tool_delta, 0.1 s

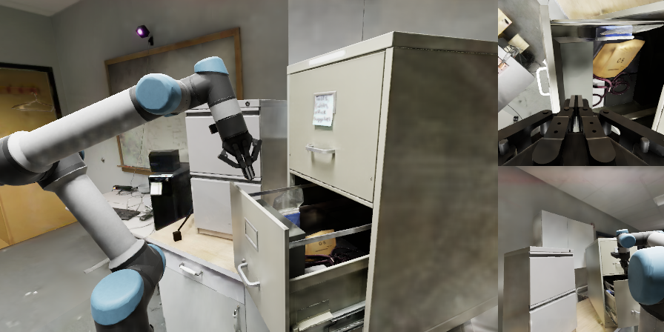R -7 173 655, 30 95 -5, 91 -27 32, 1. Camera 650, -1 23 97, 100 4 0

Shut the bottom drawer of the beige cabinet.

R508486492491498501499
